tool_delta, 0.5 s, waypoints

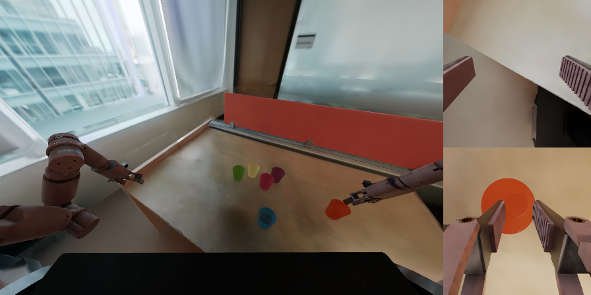R 597 547 301, -13 97 20, 99 14 -3, 29. L -435 514 383, 2 96 29, 100 -2 1, 81. Base. Camera 675, 0 61 79, 100 0 0

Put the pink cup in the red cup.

R524466479500502501501 L500500500 B500500500
